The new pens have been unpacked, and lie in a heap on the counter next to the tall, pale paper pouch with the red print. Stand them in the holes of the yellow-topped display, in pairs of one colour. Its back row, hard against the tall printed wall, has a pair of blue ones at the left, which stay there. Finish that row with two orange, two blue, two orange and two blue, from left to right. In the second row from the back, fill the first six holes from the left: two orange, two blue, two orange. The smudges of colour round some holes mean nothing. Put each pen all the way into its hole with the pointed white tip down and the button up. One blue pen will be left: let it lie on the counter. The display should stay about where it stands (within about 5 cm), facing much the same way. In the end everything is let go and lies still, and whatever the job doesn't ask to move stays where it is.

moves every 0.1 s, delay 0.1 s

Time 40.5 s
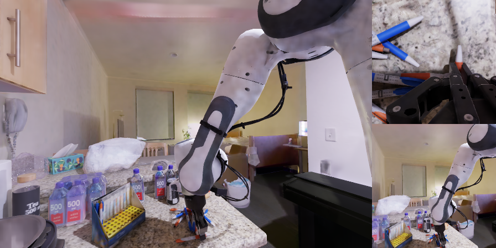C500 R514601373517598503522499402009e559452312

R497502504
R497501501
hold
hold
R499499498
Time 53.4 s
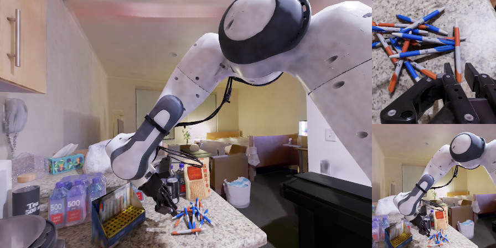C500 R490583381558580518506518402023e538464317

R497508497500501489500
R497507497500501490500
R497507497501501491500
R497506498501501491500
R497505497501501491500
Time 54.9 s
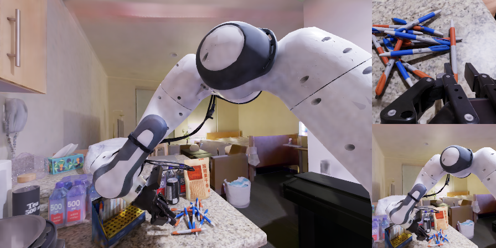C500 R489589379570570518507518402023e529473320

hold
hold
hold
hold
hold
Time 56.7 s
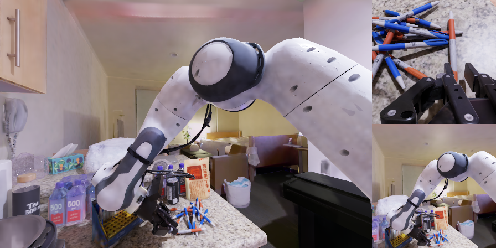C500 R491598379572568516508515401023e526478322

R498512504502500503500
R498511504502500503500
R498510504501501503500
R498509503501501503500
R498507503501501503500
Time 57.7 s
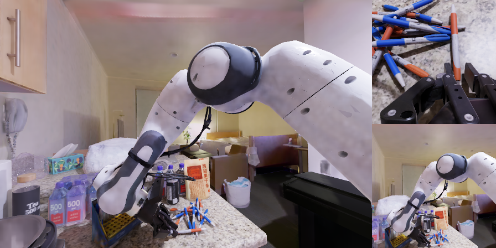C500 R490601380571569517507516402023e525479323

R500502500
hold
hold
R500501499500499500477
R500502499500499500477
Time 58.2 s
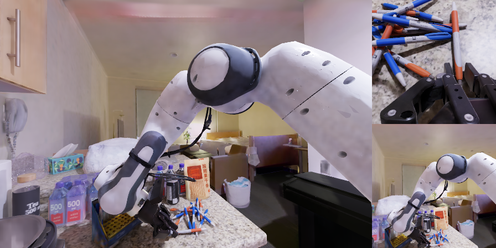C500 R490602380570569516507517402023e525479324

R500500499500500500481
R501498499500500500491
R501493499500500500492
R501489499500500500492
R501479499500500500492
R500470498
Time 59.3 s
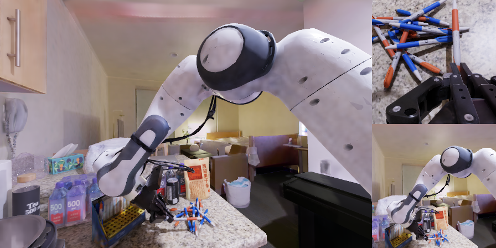C500 R486591382565573519505521402009e529473321

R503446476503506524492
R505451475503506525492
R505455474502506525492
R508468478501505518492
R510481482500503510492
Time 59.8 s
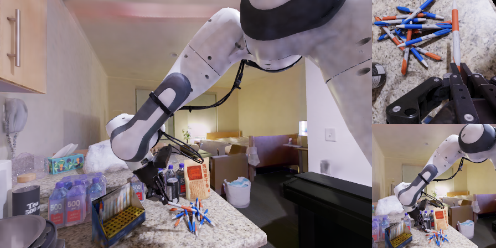C500 R482571378540589520492526404009e546456310

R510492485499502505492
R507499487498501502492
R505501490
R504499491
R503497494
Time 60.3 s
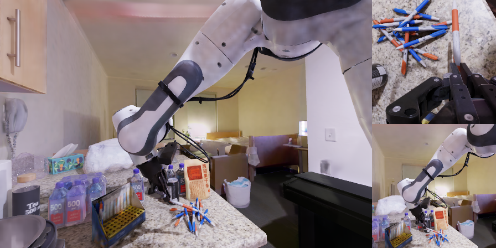C500 R483568375536591521489526404009e552453306

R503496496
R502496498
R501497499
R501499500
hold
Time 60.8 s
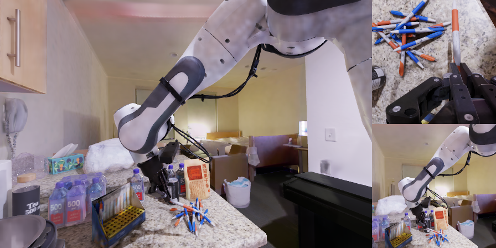C500 R484567374535592519487525404009e553452305

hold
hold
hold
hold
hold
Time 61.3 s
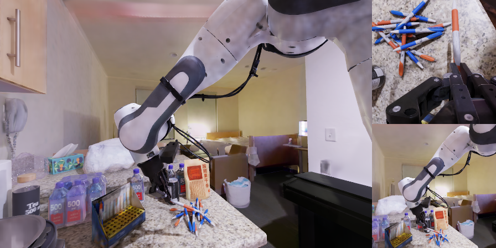C500 R484567374535592519488525404009e554451304

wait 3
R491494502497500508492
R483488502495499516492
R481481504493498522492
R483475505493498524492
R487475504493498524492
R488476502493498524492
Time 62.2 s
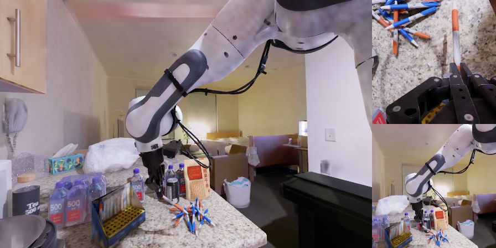C500 R476563375513599511485513402009e557450303

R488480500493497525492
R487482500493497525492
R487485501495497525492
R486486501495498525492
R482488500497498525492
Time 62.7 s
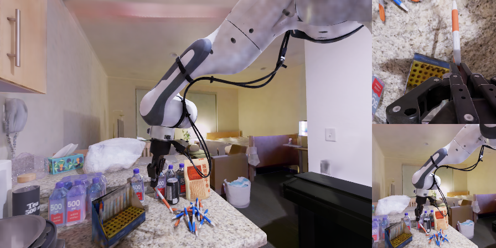C500 R469555377478598500486497401009e563448300

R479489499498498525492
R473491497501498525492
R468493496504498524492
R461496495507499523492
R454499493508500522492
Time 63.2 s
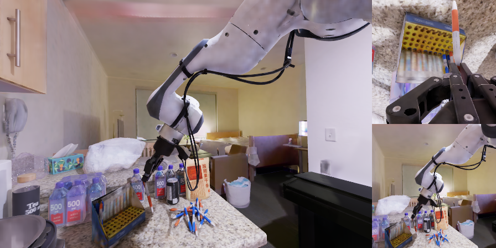C500 R461551379448586498489490401009e564447299

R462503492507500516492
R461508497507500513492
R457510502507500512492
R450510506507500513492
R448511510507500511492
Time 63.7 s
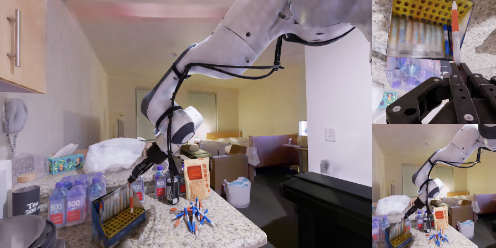C500 R448551378429570506488497401009e561448300

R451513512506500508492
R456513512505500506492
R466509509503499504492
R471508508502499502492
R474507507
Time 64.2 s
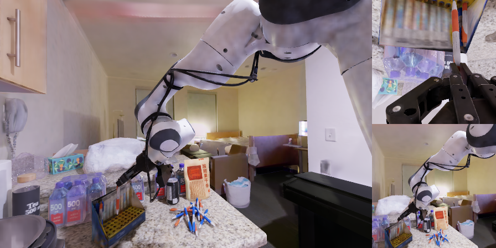C500 R435555381422561511487502401009e552453308

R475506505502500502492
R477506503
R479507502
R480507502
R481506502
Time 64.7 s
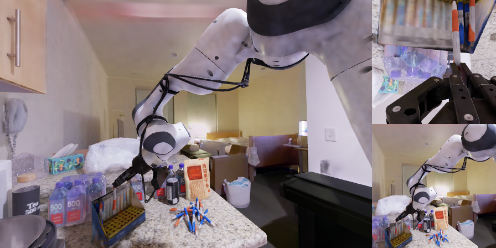C500 R431557383421560512487503401009e548455311

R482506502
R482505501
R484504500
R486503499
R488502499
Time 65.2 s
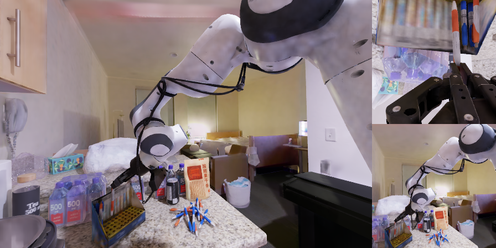C500 R428558384421560512487503401009e547457312

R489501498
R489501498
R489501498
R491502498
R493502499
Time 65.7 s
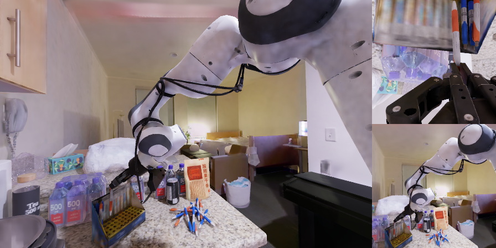C500 R427558384420559512487503401009e546457313

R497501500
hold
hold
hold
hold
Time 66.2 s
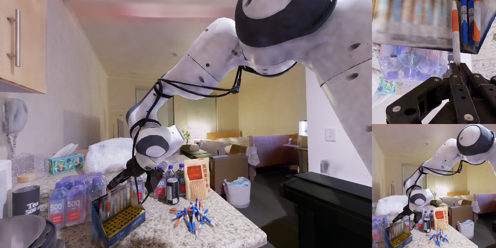C500 R425559383420559512487503401009e545458314

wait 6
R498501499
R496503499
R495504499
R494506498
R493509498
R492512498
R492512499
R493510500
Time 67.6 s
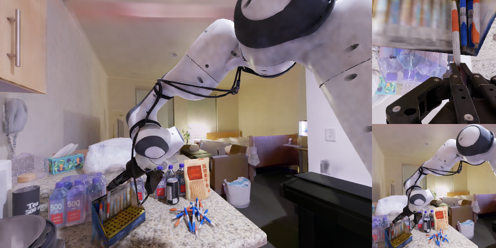C500 R425560383420559512487503401009e544459314

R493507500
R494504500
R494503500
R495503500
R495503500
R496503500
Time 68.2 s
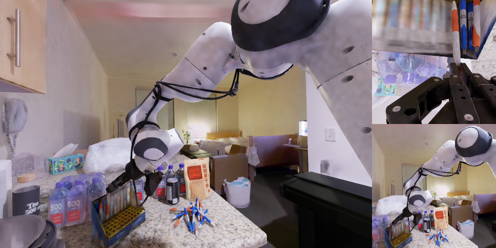C500 R424561383420559512487503401009e543459315

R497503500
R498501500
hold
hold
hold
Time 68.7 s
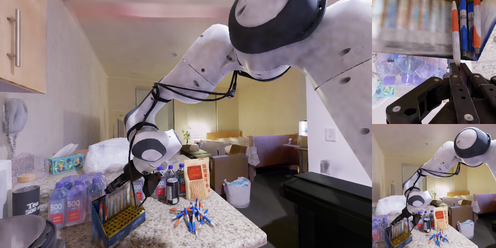C500 R423562383420559512487503401009e542460315

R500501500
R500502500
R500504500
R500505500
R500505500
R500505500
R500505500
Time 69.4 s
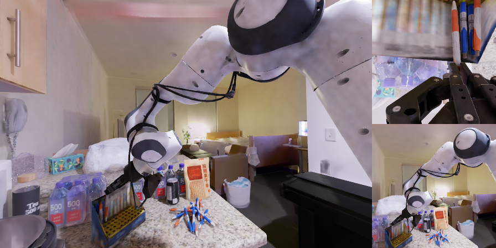C500 R423564383421559512487503401009e542461315

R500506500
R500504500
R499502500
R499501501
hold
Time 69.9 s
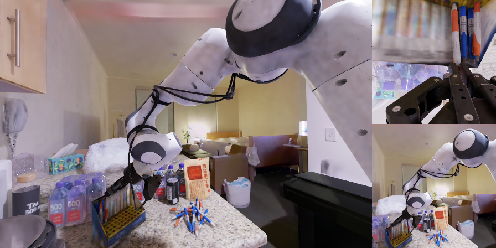C500 R423565383421560512487503401009e541461316

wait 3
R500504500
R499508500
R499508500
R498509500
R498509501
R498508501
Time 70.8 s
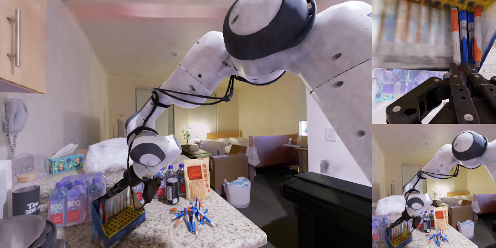C500 R423568383421560512487503401009e540462317

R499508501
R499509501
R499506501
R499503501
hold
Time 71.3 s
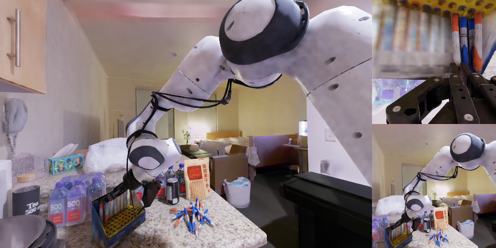C500 R422571383421560513487504401009e539464318

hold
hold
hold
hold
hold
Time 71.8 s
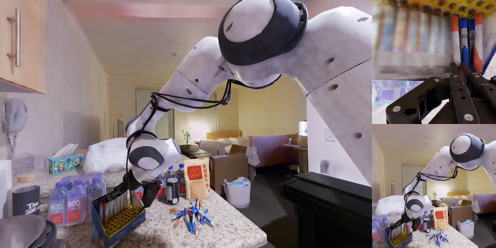C500 R422571383421560513487504401009e539464318

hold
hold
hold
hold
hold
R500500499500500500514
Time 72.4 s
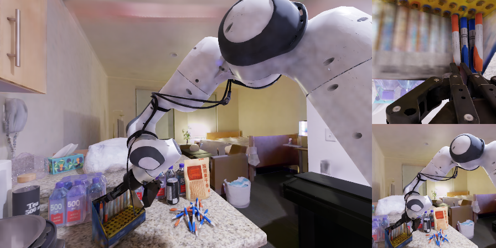C500 R422571383421559512487504401009e539464318

R500500499500500500508
R500500499500500500508
hold
hold
hold
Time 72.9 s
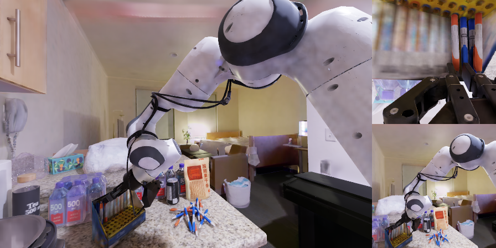C500 R422571383420559512487503401016e539463318

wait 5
R503495499
R505491499
R511483498501499498500
R518475497501499496500
R532473494504497490507
R545474493507496484507
R542480492506497486505
R547488491507497484500
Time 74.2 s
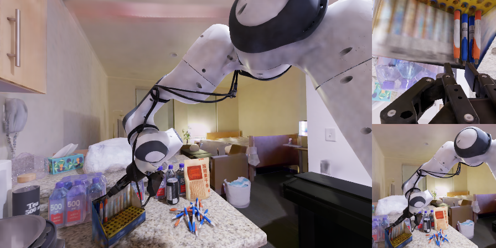C500 R427564383425565512492510401024e543459314

R552497491508495481500
R543501492506497484500
R544503492506496483500
R548503493508495481500
R539502495506497485500
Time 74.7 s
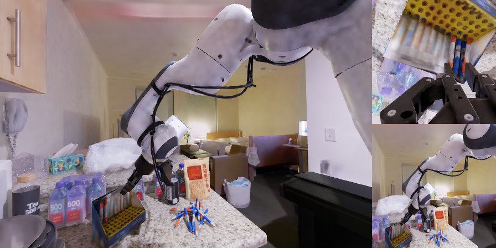C500 R441563382438577514503520402024e550454308

R542502494507496484500
R545503494508494483500
R536502494506496486500
R539503492507495486500
R542504492508492484500
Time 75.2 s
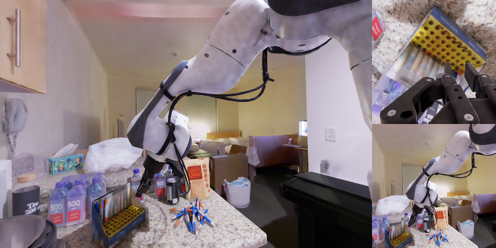C500 R455566383454587517516527405024e555451304

R548505492510489482500
R550506491511488482500
R550505491512487483500
R548505490513487484500
R546505490514486485500
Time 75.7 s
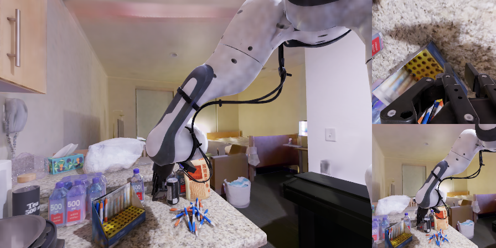C500 R471570383471592525538535414024e560449301

R544505491515485486500
R542504493515485487500
R540504495515484489500
R537504496516484489500
R536504496516484490500
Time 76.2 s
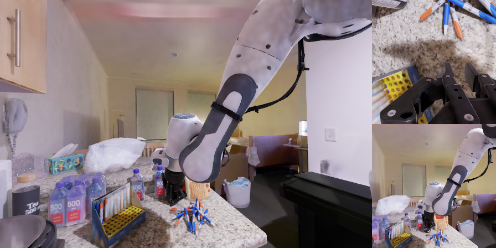C500 R487574382484591537563539432024e566447299

R534505495515484490500
R532505494515484490500
R530506494515484490500
R528506494515484489500
R527508495516484489500
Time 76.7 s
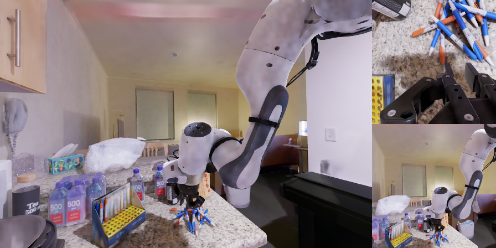C500 R499578382489586551580538454024e570447299

R526509497517485489500
R520512498518485492500
R514513499517487495500
R508513499514489497500
R502514499511491499500
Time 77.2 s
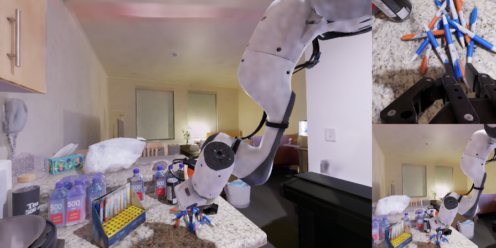C500 R510583382488574566593532482024e569447299

R497513498509493501500
R495513497508494502500
R493513497507494502500
R493513496506494502500
R494513496506494502500
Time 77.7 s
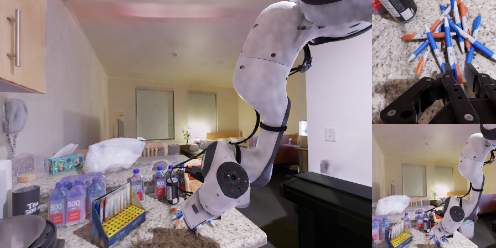C500 R511587383483566573595531493024e566447301

R494511496505495503500
R495509495503496503500
R495506495501497503500
R495504495501498503500
R495502495500498503500
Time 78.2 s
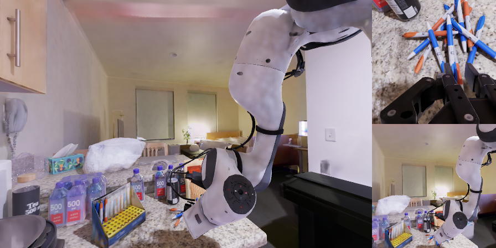C500 R511590384481563576595531499024e564448303

R495502495
R496503495
R498502497
R499502498
hold
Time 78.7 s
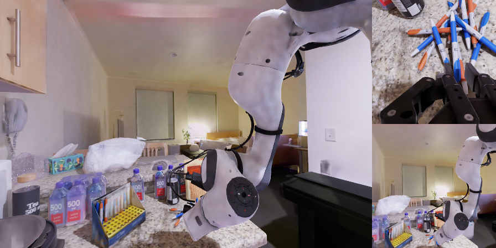C500 R509590383478562575594533500024e563448303

hold
hold
hold
R498508503504500499500
R496515505506499499500
R496517503505499499500
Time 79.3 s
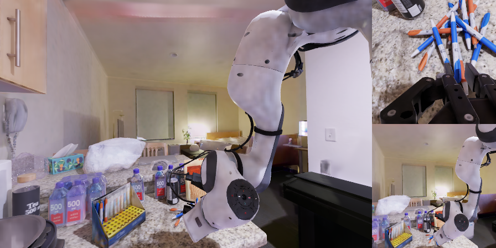C500 R509590383478560577594534501024e562449303

R495520503503499499500
R495519504502499499500
R494514505
R493512506
R493511507
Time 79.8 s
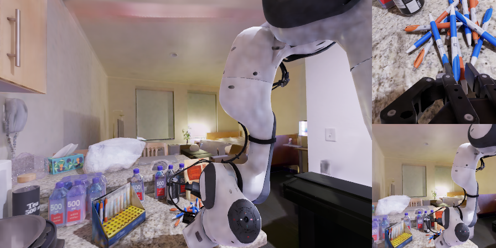C500 R509596384477557579595532504024e557451308

R494509506
R494509506
R495509506
R495508506
R495507505
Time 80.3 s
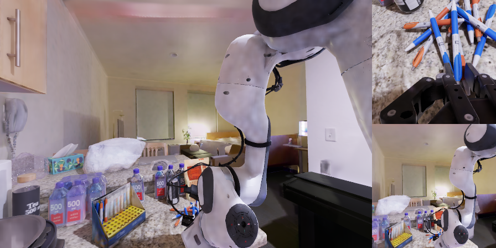C500 R508599385477557579594533504024e554453310

R495507505
R496508504
R496508504
R496508504
R496508503
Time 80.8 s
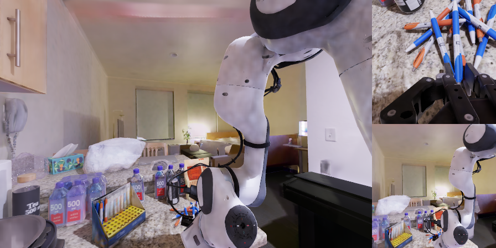C500 R507599385477556580594533504024e554453311

R497508503
R497508503
R497508503
R498508502
R498508501
R499508501
R499508500
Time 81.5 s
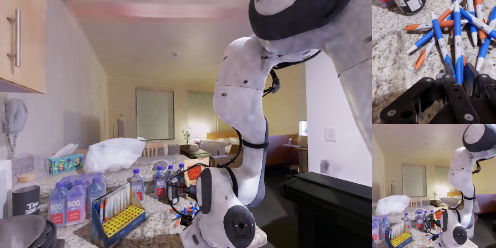C500 R506599386477556580594533504024e553454311

R499508500
R499508500
R499508500
R499508500
R499508500
R500504499
R501500498
R503492495
R505484492
R508472488
R511460485
R512461486
R513467489
R514475491
R514483492
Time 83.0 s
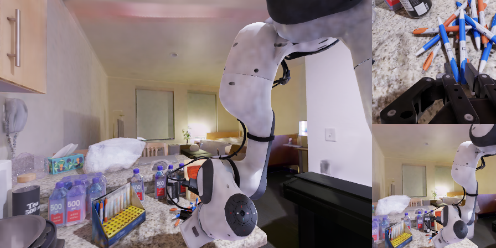C500 R506593384475557579594534505024e558451306

R513487493
R512488494
R509487496
R505487499
R502489500
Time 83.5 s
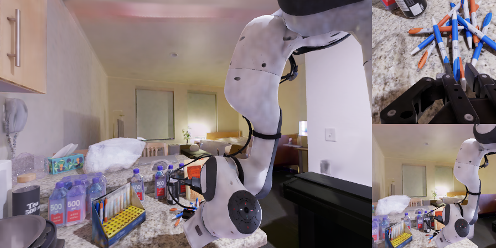C500 R509592382477558578595532504024e561449304

R500493501
R499497501
hold
R499503501
R499503501
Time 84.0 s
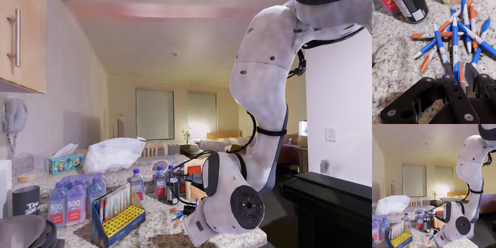C500 R509588382477557579594533504024e564448301

R499503501
R499503501
R499503501
R499503501
R499503501
R499503501
R499502502
R498501502
R498500502
R499500502
